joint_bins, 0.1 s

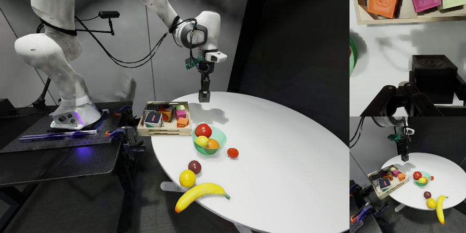R joints -6 25 6 -110 -4 137 15, 636 -1 184, 3 0 -100, 20 98 0, 54. Camera 394 -641 478, 11 82 -56, 99 -13 0

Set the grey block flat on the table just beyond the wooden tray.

128 139 128 133 127 133 124 41
